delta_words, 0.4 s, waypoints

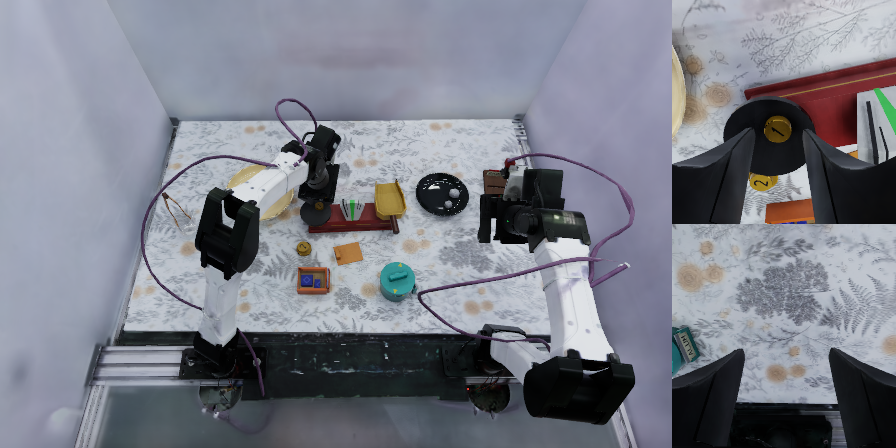R 345 778 419, -1 82 57, 100 1 -1, 69. L -61 885 584, 7 92 37, 98 0 -19, 39. Camera 968, -2 87 50, 100 2 0

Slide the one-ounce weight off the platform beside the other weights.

R right 0 tipaway 0 open 1 L left 2 down 12 near 2 tipaway 0
